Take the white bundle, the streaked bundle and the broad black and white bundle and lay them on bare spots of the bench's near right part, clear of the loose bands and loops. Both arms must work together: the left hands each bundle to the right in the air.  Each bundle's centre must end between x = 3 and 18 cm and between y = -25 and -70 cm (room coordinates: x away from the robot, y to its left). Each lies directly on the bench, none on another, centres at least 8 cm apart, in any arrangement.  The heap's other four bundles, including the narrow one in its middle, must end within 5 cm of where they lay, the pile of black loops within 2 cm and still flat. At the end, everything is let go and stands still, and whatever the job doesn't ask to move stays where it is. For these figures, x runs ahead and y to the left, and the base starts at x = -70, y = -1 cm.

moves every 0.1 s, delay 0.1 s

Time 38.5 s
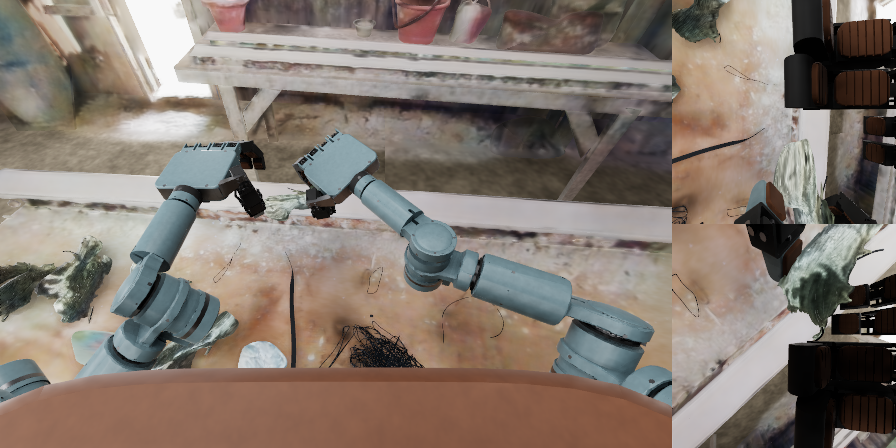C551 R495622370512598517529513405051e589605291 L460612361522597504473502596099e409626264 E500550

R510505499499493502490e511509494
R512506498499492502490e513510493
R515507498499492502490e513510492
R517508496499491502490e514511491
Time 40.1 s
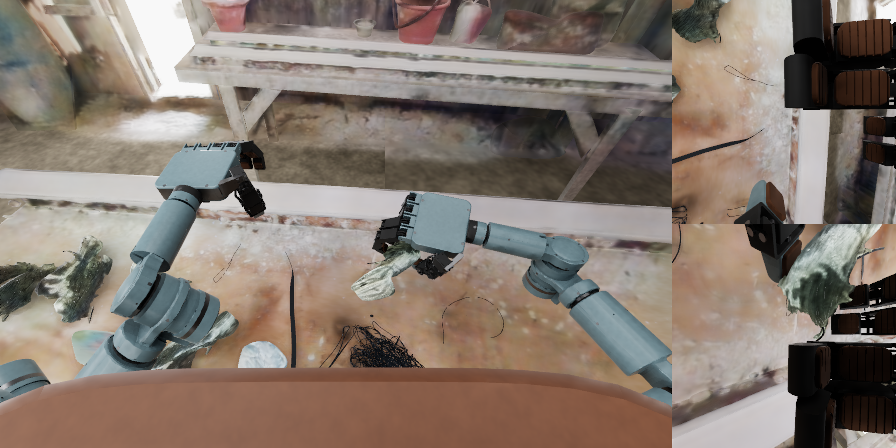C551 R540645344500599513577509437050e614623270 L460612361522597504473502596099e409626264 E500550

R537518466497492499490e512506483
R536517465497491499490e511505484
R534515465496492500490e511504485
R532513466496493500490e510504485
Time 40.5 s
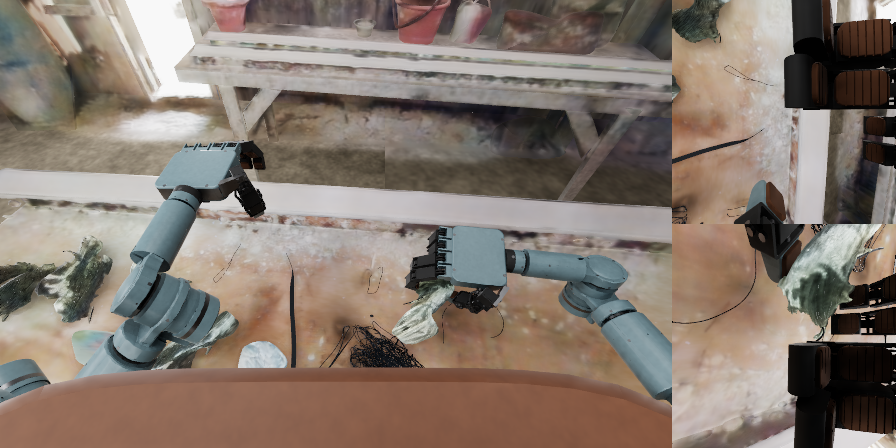C551 R555652329499600508585505447050e618625263 L460612361522597504473502596099e409626264 E500550

R530512467497493499490e508503486
R526510470497494500490e508503488
R522507473497495500490e507502489
R519505477498496500490e505502491
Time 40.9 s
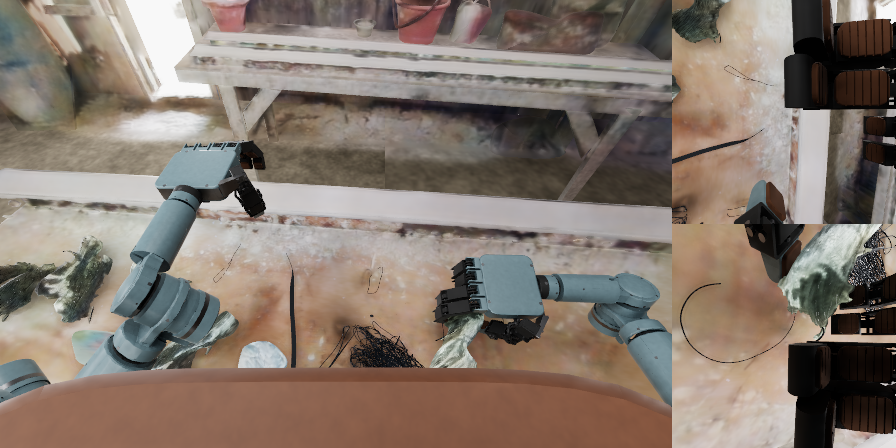C551 R567657315499600504589502455050e622626258 L460612361522597504473502596099e409626264 E500550

R516504481499496500490e504501493
R511503487499497500490e503501496
R506502493e502501498
R503501497e501500499
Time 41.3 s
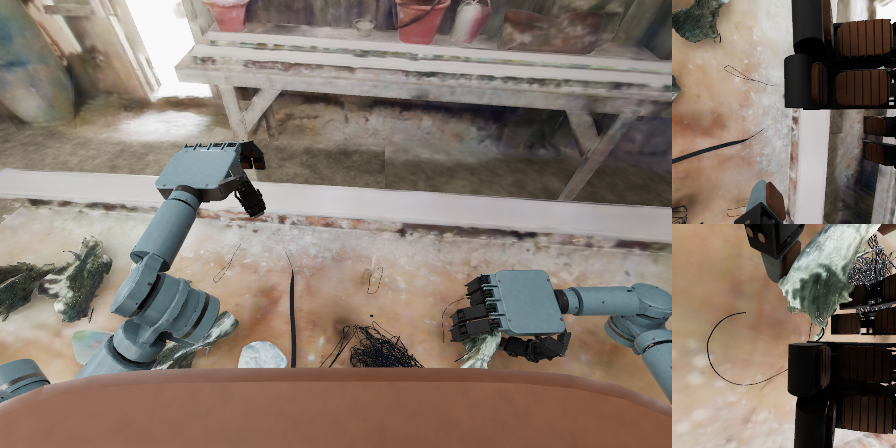C551 R571658310499600502591502459050e623626255 L460612361522597504473502596099e409626264 E500550

R502501498
hold
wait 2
R500506499
R500512499499500500490
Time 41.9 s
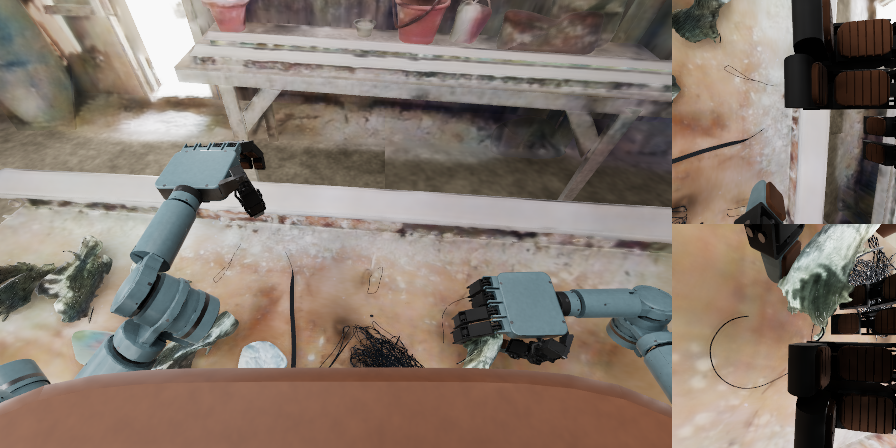C551 R572659309499600503591502459050e623626255 L460612361522597504473502596099e409626264 E500550

R500514498499501501490
R500514498
R501514498499501501490
R500514499
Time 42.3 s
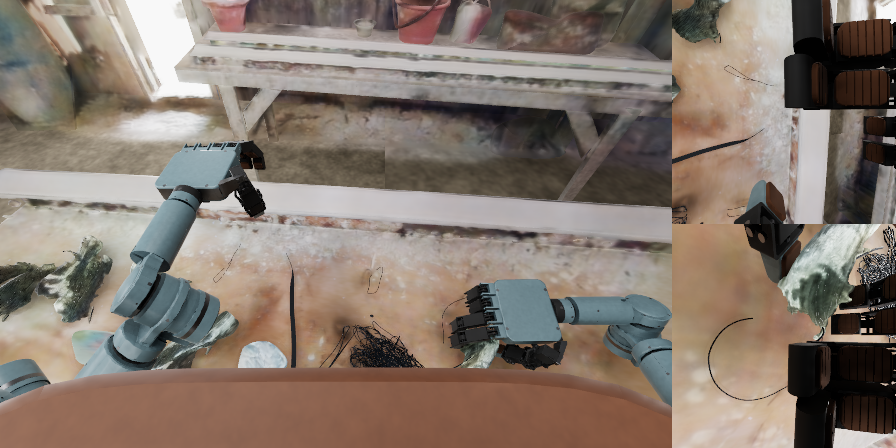C551 R572665309498600502590503457050e623626255 L460612361522597504473502596099e409626264 E500550

R500514498
R500508498
R500503499499500500540
R500501500499500500540
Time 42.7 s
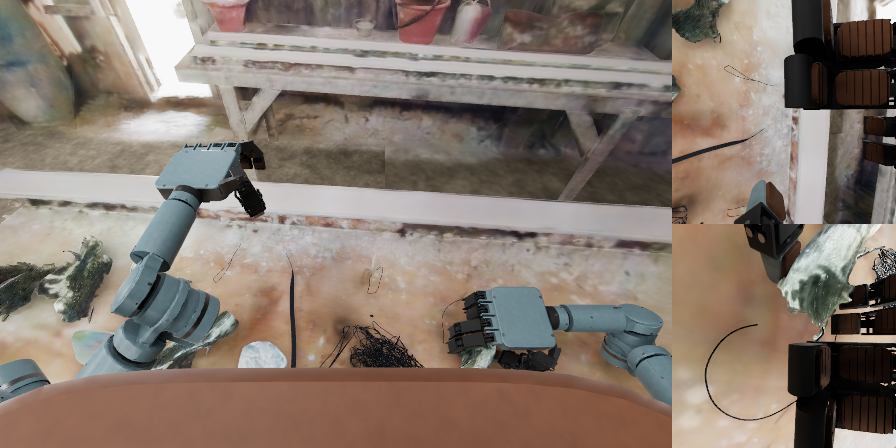C551 R572669308497600500590502457051e622627255 L460612361522597504473502596099e409626264 E500550

R500500500500500501533
R500500500500500500508
hold
hold
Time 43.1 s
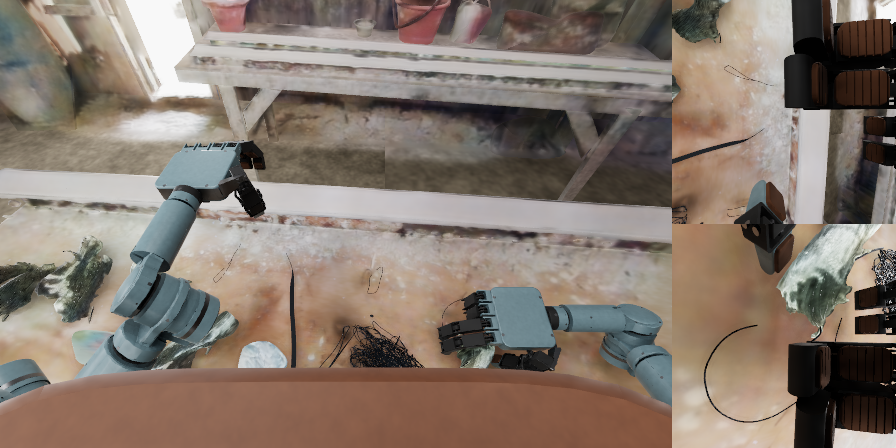C551 R572669308497600500590502457082e622627255 L460612361522597504473502596099e409626264 E500550

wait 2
R501486500
R500471500
R500460501
R500452501
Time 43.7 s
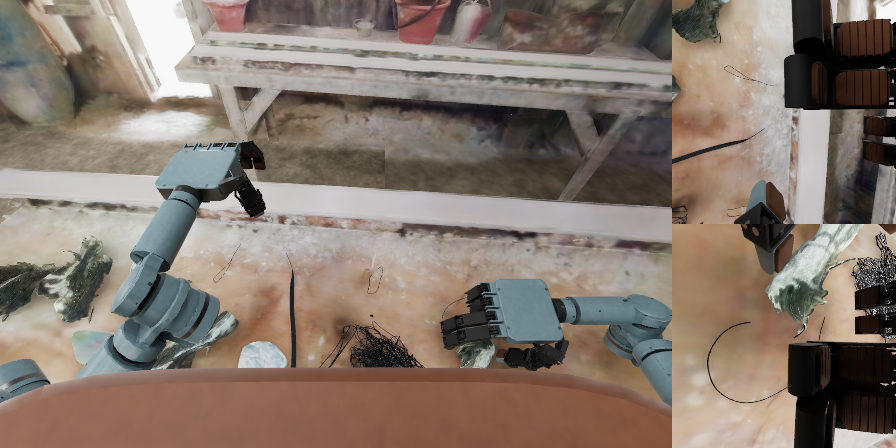C551 R571657308497600499591502458082e623626254 L460612361522597504473502596099e409626264 E500550

R500460500502500500533
R501471501502500500533
R501486501501500500512
R500498501
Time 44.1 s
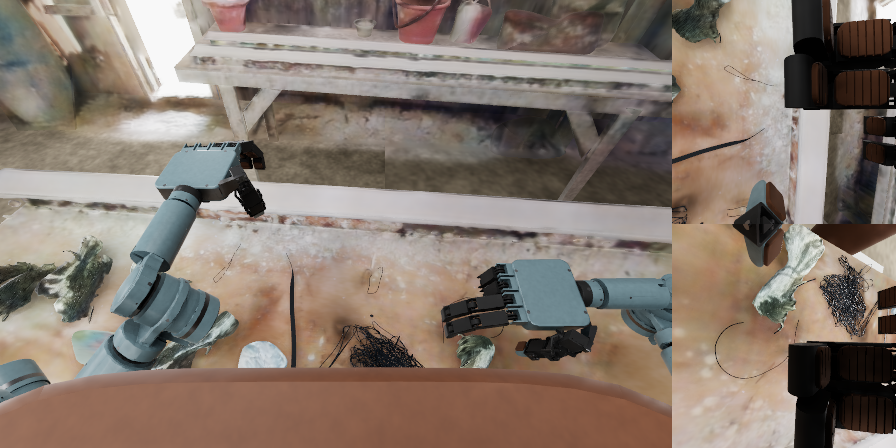C551 R572644307497600500591503458113e624626253 L460612361522597504473502596099e409626264 E500550

hold
hold
R499500501e500501500
R495499505500501500500e499500502
R490498511501502501500e497501504
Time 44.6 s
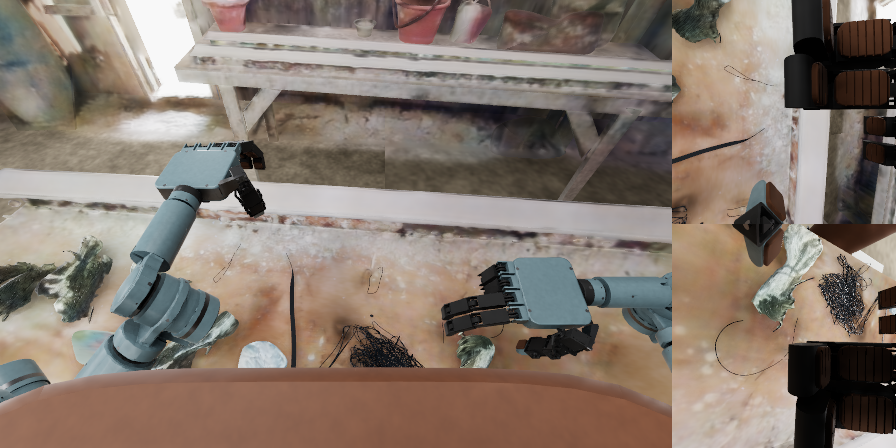C551 R571644309498600501590503456113e624626254 L460612361522597504473502596099e409626264 E500550

R485497516501503501500e496500506
R480495520501504501500e495500508
R476494523502505502500e493500510
R473493526502505502500e492499511
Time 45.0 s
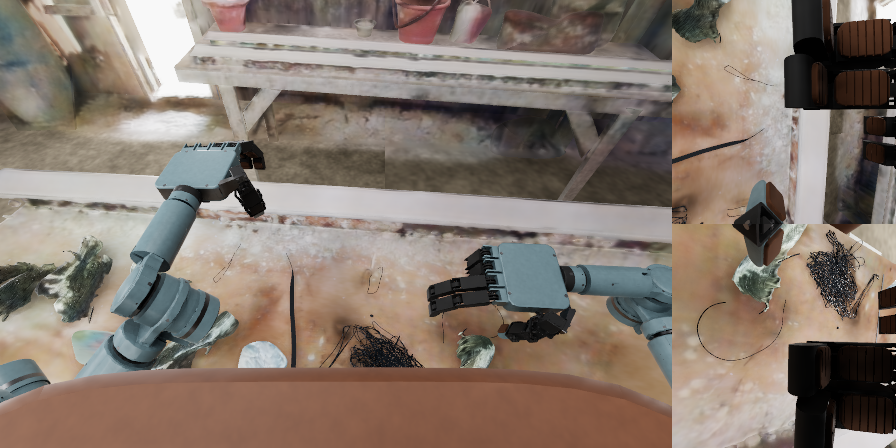C551 R563642317495600503587506450114e622626258 L460612361522597504473502596099e409626264 E500550

R470491529502506502500e491498514
R466490531502507502500e490498515
R464489532502507502500e489497516
R462488532502507502500e487496517
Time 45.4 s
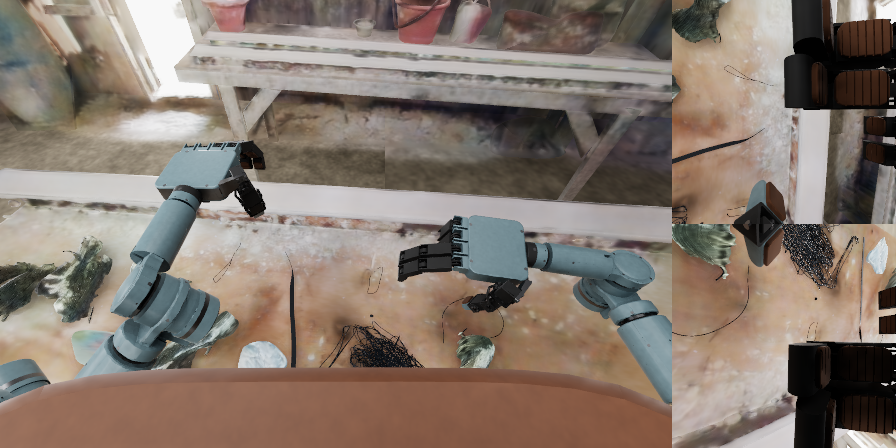C551 R548637331493600507581510442114e618625264 L460612361522597504473502596099e409626264 E500550

R461487532502508501500e487496518
R460486532502508501500e486495518
R460486530502509501500e485494518
R461486529502509501500e485493517
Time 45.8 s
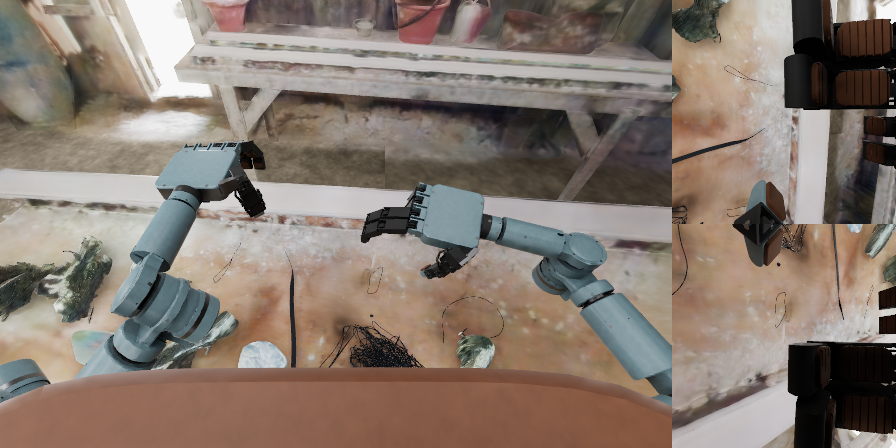C551 R531632346492599511571513431114e612622271 L460612361522597504473502596099e409626264 E500550

R461486527502509501500e484492518
R462486524501509500500e483491517
R464487522502509499500e483491517
R466487521503510499500e483490516
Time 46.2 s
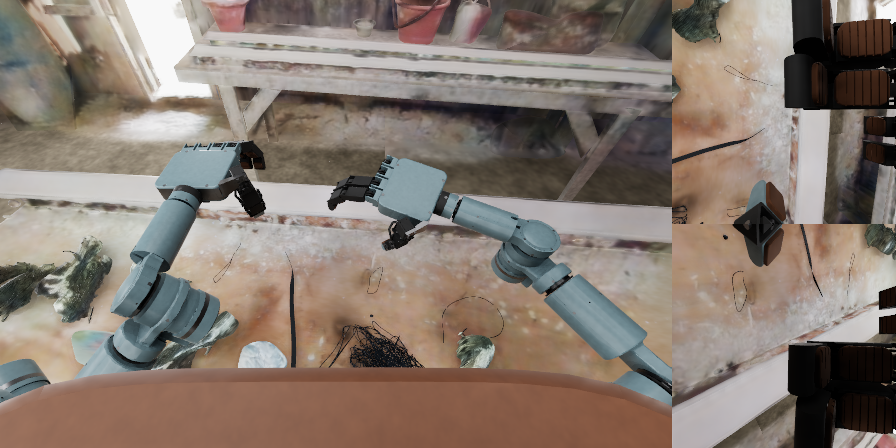C551 R515625358493599515560516422114e605618279 L460612361522597504473502596099e409626264 E500550

R468488517502510499500e483490514
R471489515502509498500e483490514
R474489513503509498500e483489513
R478490512504510498500e484490511
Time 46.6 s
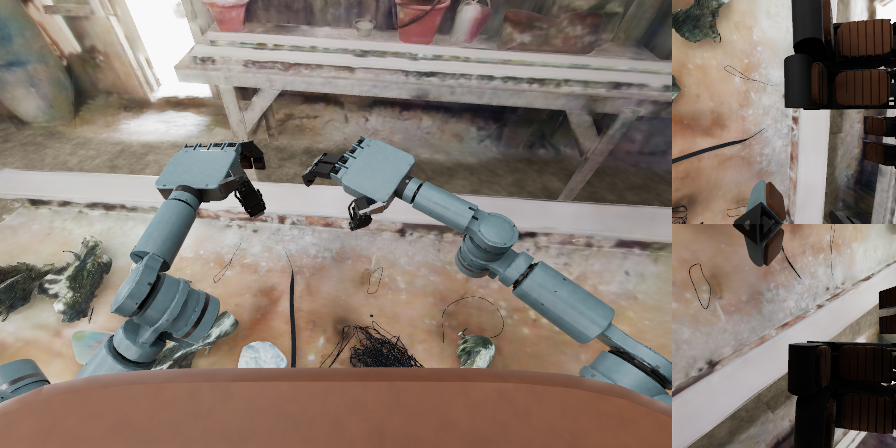C551 R503620365498598519547517413114e597614285 L460612361522597504473502596099e409626264 E500550

R480491509503509498500e485489510
R483491508504508497500e486489510
R486492506503508498500e487490508
R489492504503508498500e488491507
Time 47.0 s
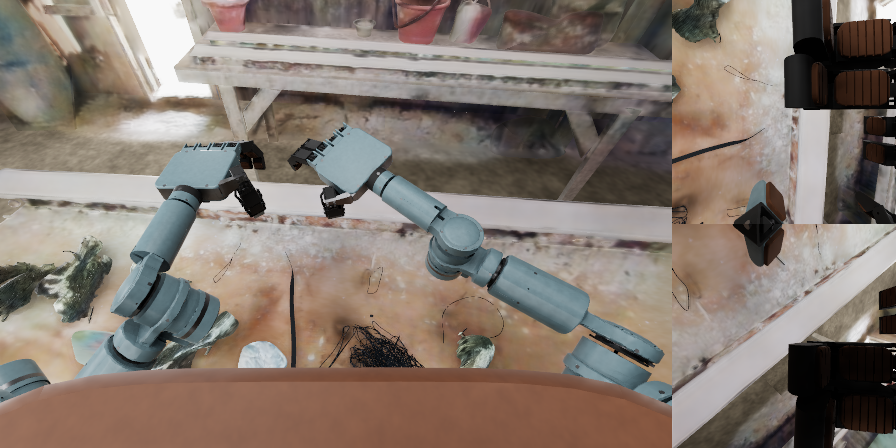C551 R496616369504597523535520408114e591609289 L460612361522597504473502596099e409626264 E500550

R491493503504507498500e489492505
R492494502503506498500e490493504
R494495502503505498500e491494504
R496495501502503500500e494496503
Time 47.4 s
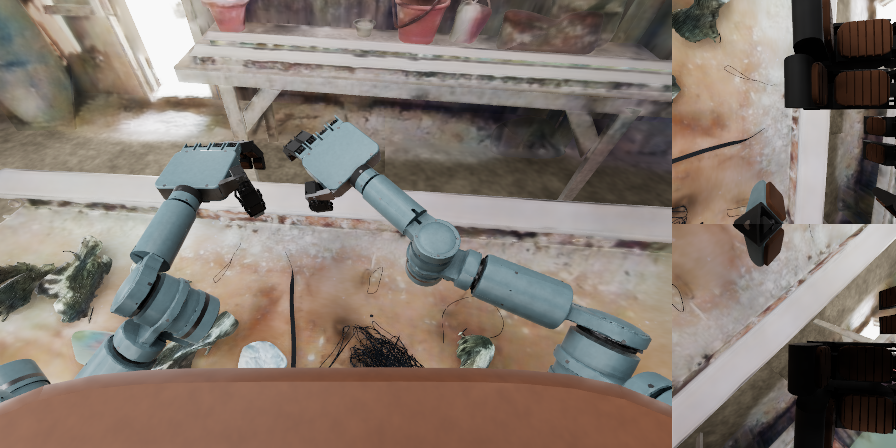C551 R493613371510596527526524406114e587606291 L460612361522597504473502596099e409626264 E500550

R498497501502503499500e496497502
R498499501e497498501
Re499500500
hold
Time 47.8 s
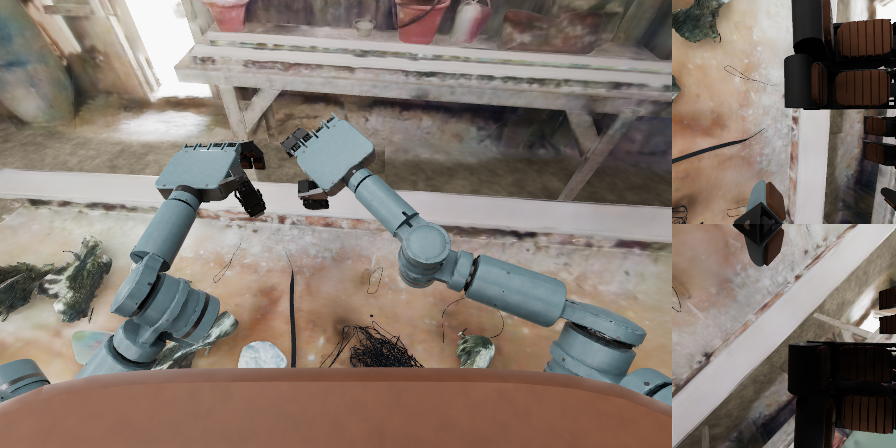C551 R492612371511595528524525406114e585605291 L460612361522597504473502596099e409626264 E500550

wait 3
L496506498499499500500e497502497
L484522491497496502500e489506487
L469541481495492504500e478510474
L458554469495489506500e469511462
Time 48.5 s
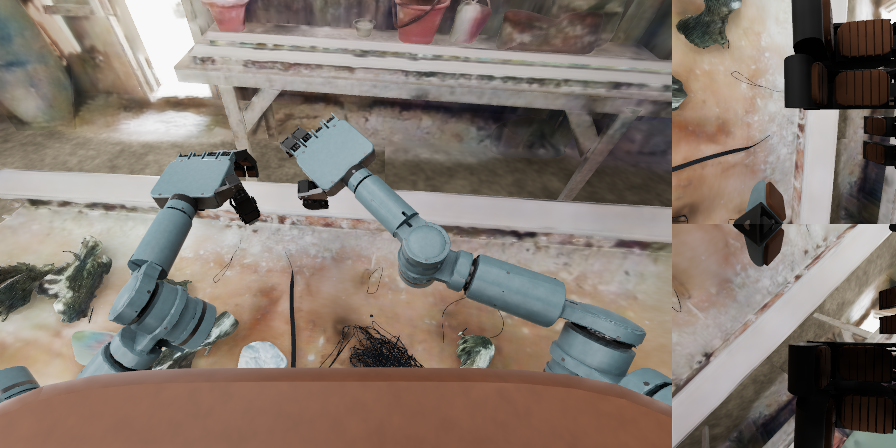C551 R492612371511595528524525406114e585605291 L453621357520598501466505594099e403628257 E500550

L452559457495489508500e462509452
L451558447495491509500e458503446
L454549439497493510500e456495443
L461539435499497509500e455487444
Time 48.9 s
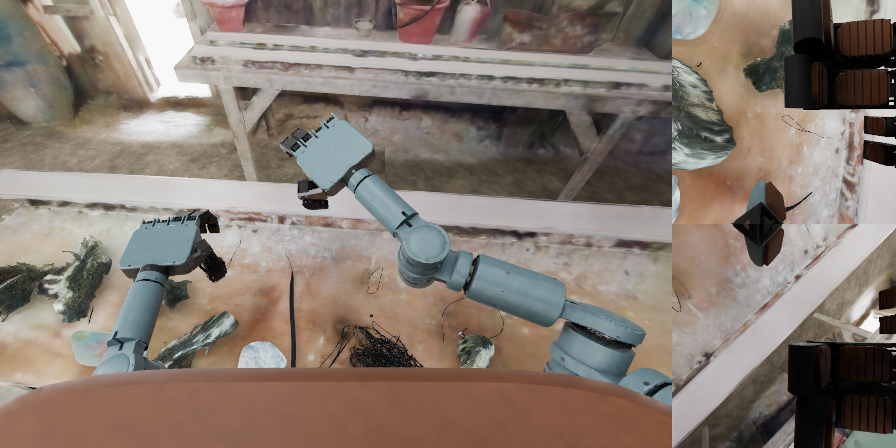C551 R492612371511595528524525406114e585605291 L432644335508600499451505587099e387628237 E500550

L471528435500501507500e458480450
L480518439500503506500e463477458
L489509448500504504500e471477468
L494504461500504502500e478481478
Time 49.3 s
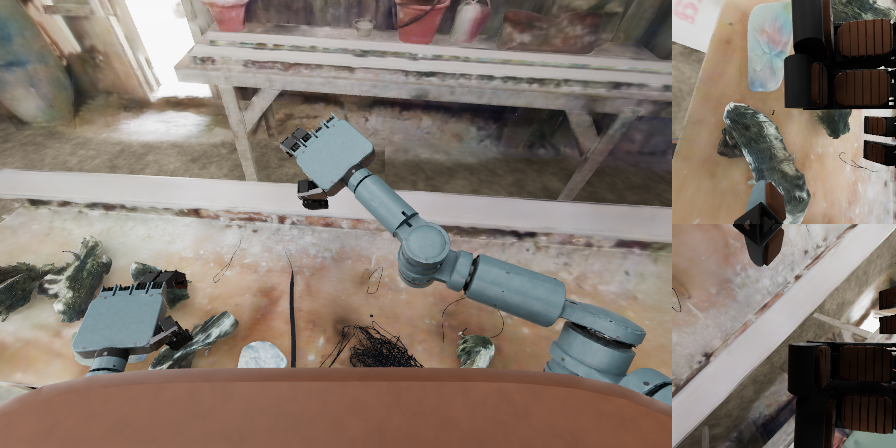C551 R492612371511595528524525406114e585605291 L423651310501600500454500589100e372621219 E500550

L498503477500503501500e487488488
L499502491e495496496
hold
hold
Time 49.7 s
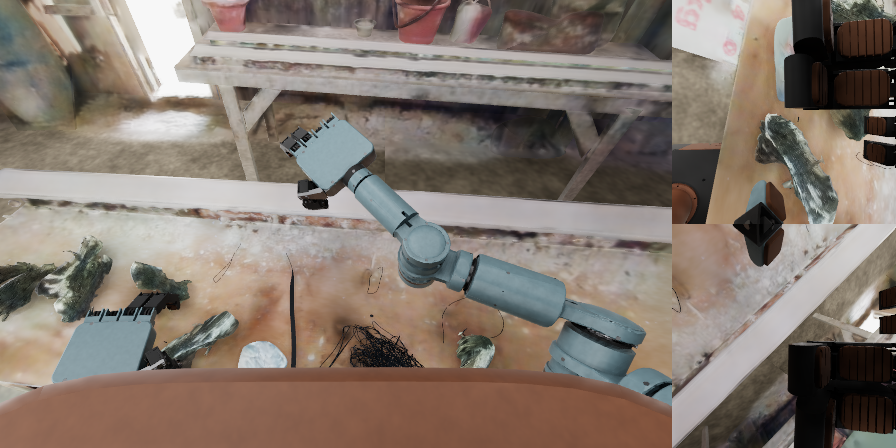C551 R492612371511595528524525406114e585605291 L423652304500600500456500590100e367617214 E500550

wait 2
L501508500e499501502
L502525500500502500500e500502504
L502537500500503500500e500502504
L499531499e501503504
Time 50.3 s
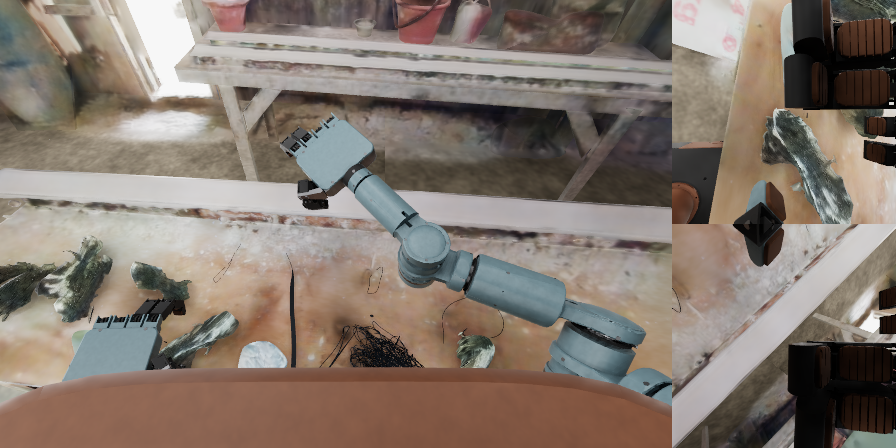C551 R492612371511595528524525406114e585605291 L423661303501600500458501591100e367617215 E500550

L499513500e500501502
L500502501
hold
hold
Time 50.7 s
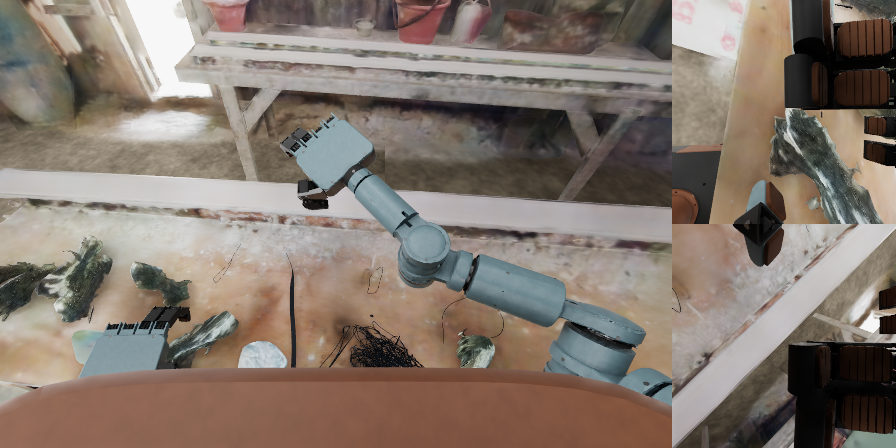C551 R492612371511595528524525406114e585605291 L423665304500600500458500591100e368618216 E500550

hold
L500507500
L500512501
L500514502
L500508502
L500502501500501500460
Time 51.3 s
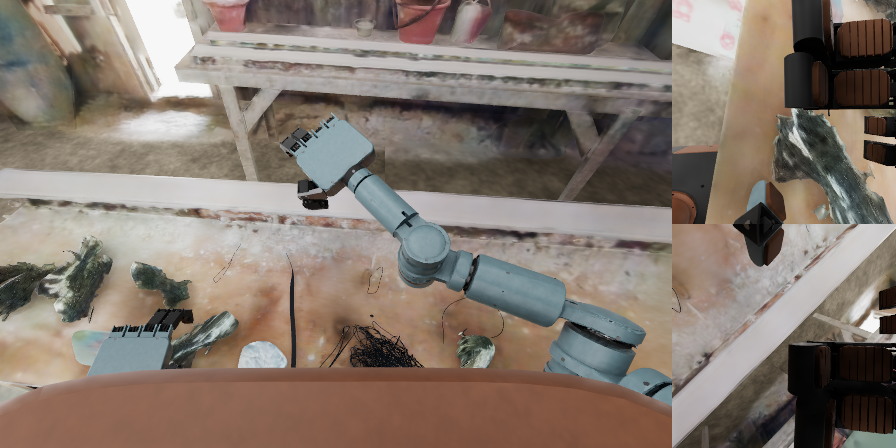C551 R492612371511595528524525406114e585605291 L423669304500600500458500591100e369618217 E500550

L501501500500501500460
L500501500500500500460
L500501500500500500460
L500500500500500500460
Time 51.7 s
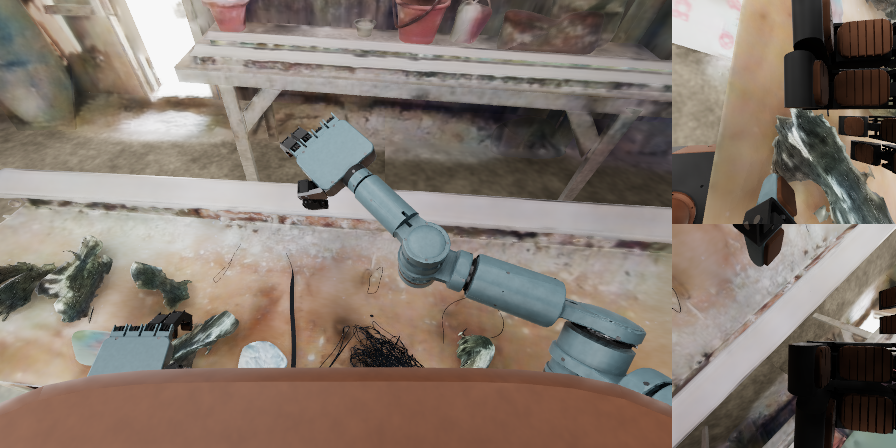C551 R492612371511595528524525406114e585605291 L423669304500600500459500591068e369619217 E500550

L500500500500500500460
L500501500500500500460
L500493500
L500485500
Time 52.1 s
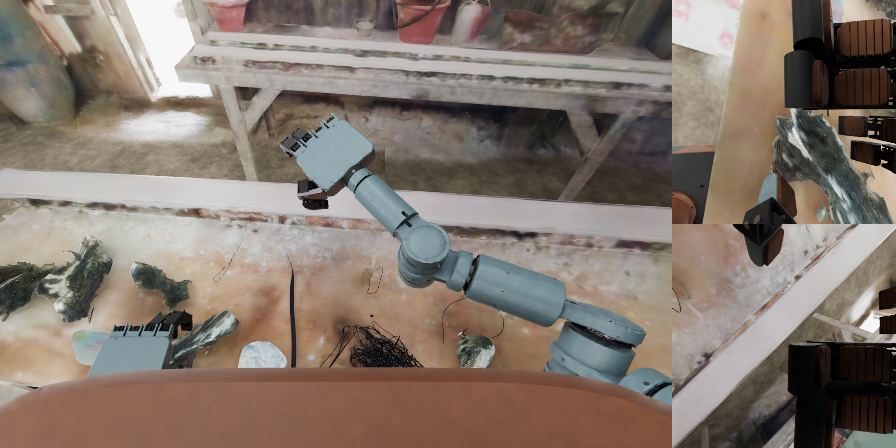C551 R492612371511595528524525406114e585605291 L423667305500600500459500591068e368618217 E500550

L500479500
L500474500
L501470499
L501467499
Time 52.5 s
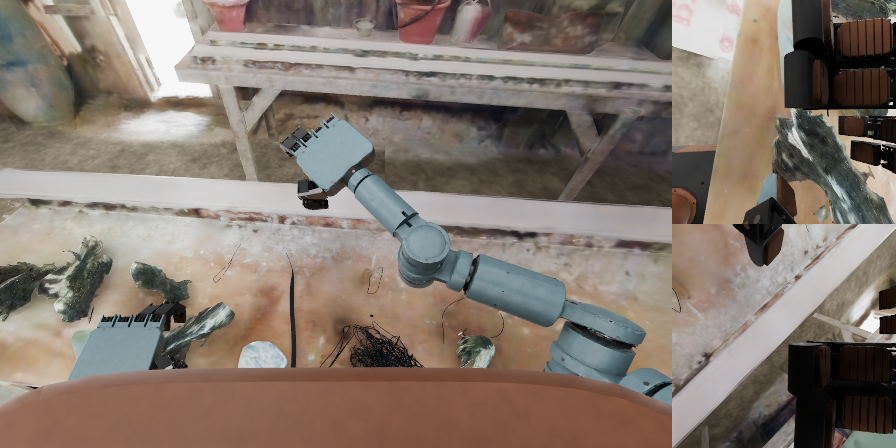C551 R492612371511595528524525406114e585605291 L423656305500600501459499591068e366617216 E500550

L501467500
L501467500
L501481500
L500496500
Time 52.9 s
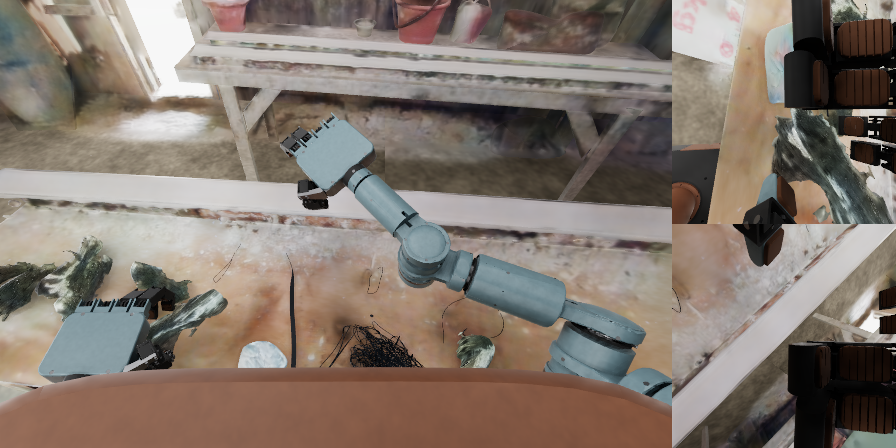C551 R492612371511595528524525406114e585605291 L423643305500600501459500591068e365616215 E500550

hold
hold
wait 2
L504499506502500500490e504504501
L512494521508501499490e512511506
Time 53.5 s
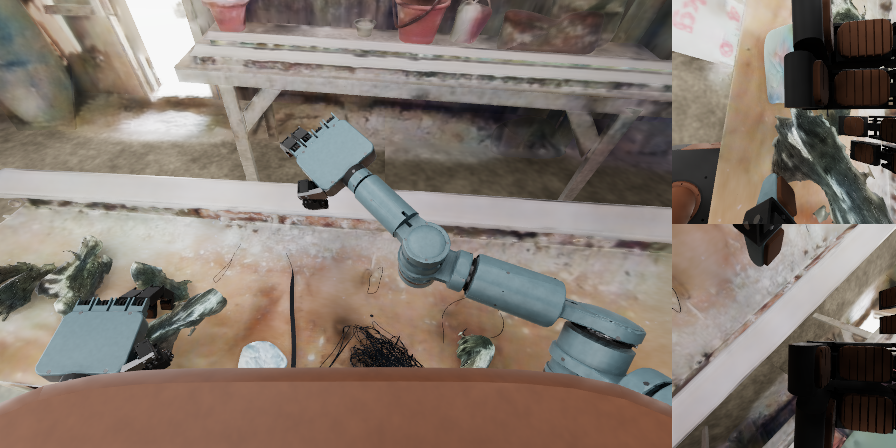C551 R492612371511595528524525406114e585605291 L424644305500600501459499591068e368617217 E500550

L522487539515503499490e522519514
L531482553518504500490e533525522
L537481562518504500490e542527530
L541483568516505501490e547524537
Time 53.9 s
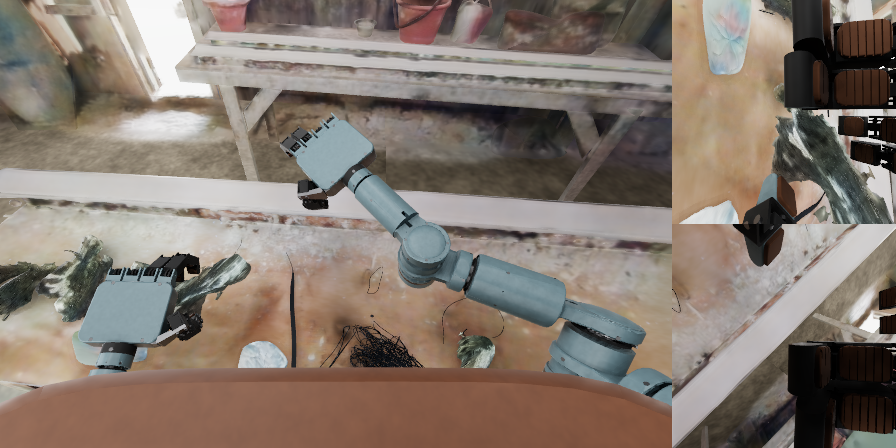C551 R492612371511595528524525406114e585605291 L438637327503596526465477591068e380625225 E500550

L542487569512506502490e549519542
L540491567507505501490e549512544
L537495560502504500490e546505542
L533497550499504500490e540500537
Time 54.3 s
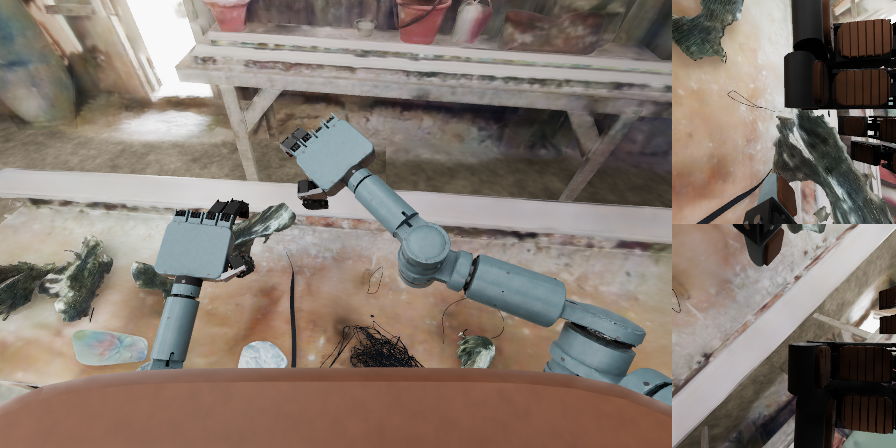C551 R492612371511595528524525406114e585605291 L456633355505593536474466590068e398631241 E500550

L526499537498503499490e530497528
L515499521498502499490e518497517
L505499507e506499506
hold
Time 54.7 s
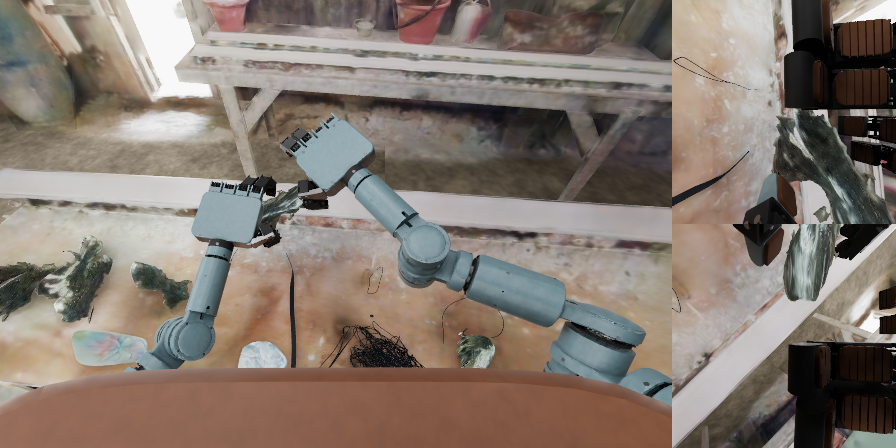C551 R492612371511595528524525406114e585605291 L463633365507594533477469592067e409630250 E500550

hold
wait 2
L508493499e510500498
L523476497500499500490e532497494
L529462496499498499490e546494492
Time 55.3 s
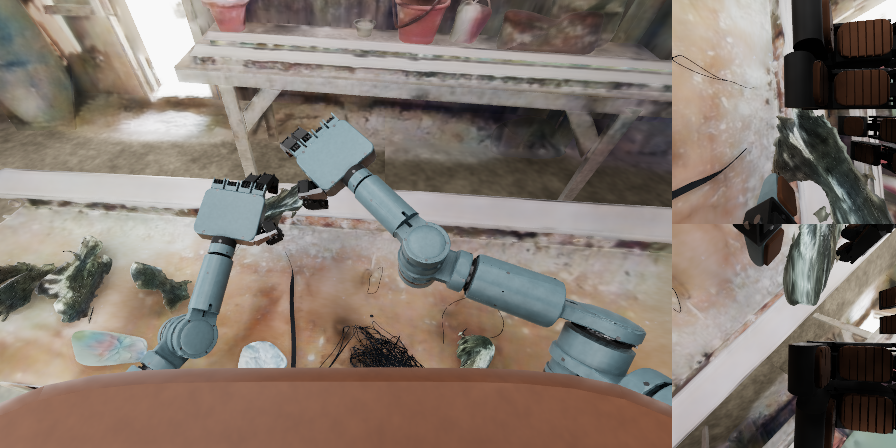C551 R492612371511595528524525406114e585605291 L468628365506594534476468592067e413630250 E500550

L522468497e537493493
L509486499e515497497
hold
hold
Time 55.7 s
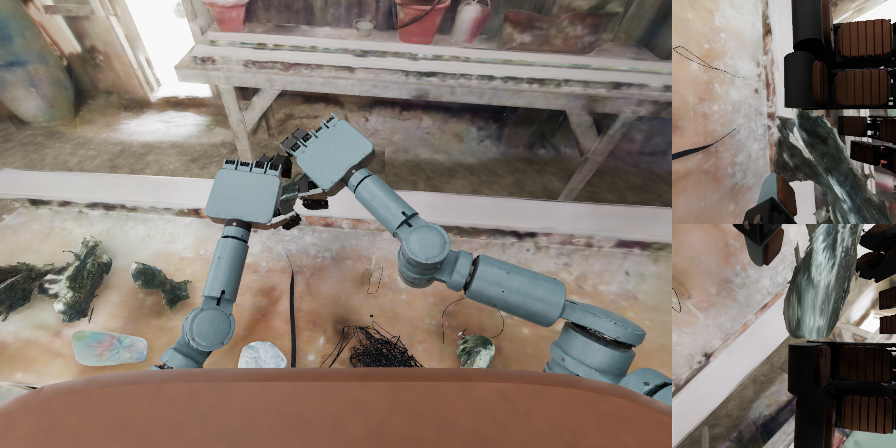C551 R492612371511595528524525406114e585605291 L473619364507594533475469592067e424628248 E500550

hold
hold
R500500500500500500460
R500500500500500500460
R500500500500500500460
